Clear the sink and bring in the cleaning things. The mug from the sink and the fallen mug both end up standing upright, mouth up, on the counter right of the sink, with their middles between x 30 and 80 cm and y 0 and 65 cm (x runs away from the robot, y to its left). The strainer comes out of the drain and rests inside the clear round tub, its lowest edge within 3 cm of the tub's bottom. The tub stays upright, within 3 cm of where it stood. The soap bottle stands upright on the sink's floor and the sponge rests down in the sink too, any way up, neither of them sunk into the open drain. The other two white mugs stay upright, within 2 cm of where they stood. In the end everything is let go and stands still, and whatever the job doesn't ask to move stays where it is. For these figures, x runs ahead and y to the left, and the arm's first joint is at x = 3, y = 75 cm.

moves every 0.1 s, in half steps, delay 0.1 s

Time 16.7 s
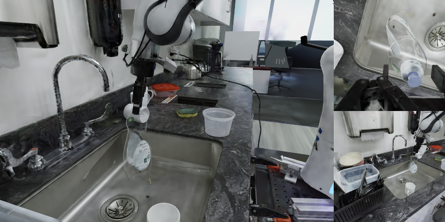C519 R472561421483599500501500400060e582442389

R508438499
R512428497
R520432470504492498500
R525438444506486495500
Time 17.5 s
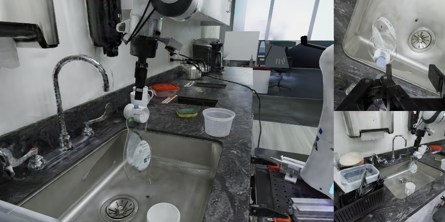C519 R476546406487599499514501401052e592438385

R542612373504456488491
R534628383502454491500
R525638388502452494493
R519644389501452496500
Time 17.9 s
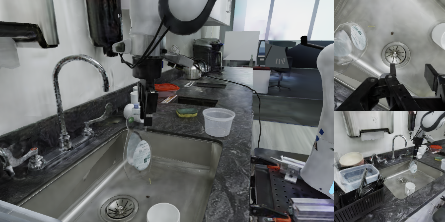C519 R484560385495600498533499406042e591439382

R518640385501454496500
R516634384501454496500
R513620397500460497500
R510608412501464498500
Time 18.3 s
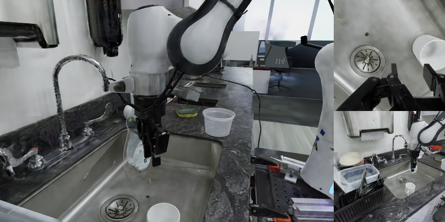C519 R489579367502600497552496415038e581442379

R502588441502472501500
R495572464500480503500
R488548483499486504500
R483530492501490506500
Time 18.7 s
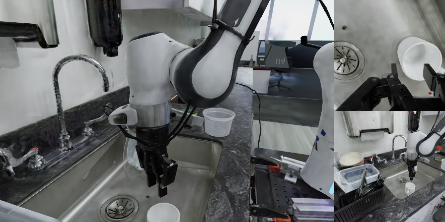C519 R492590358505600497560495421038e574446376

R480518497500492507500
R481514498500492507500
R482514497500492507500
R484514498501492506500
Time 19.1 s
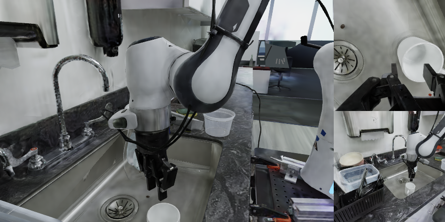C519 R491592357504600497561495421038e572447376

R488514499499494504500
R491510498
R496506499
hold
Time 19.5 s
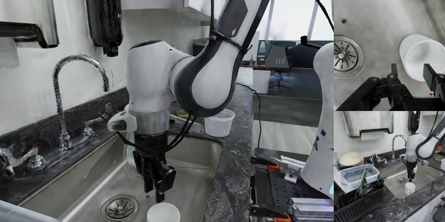C519 R490593357502600497564496423038e571448376

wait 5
R503518500
R503538500
R503558500
R504574498
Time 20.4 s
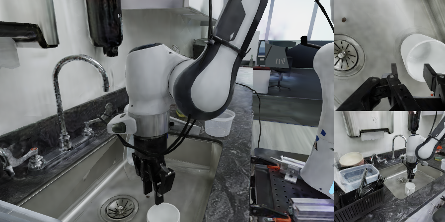C519 R490596357502600497564496423038e569449376

R504568498
R501558498
R498536499
R494518501
